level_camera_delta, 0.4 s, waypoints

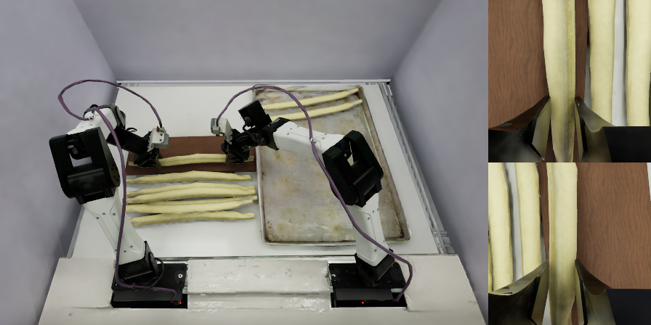R -52 794 476, -77 63 2, 5 2 100, 27. L -280 809 469, 67 74 4, 8 -2 -100, 26. Camera 859, 1 87 50, 100 -1 0

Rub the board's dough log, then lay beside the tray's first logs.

R494516508503499505488 L497508507501497500489
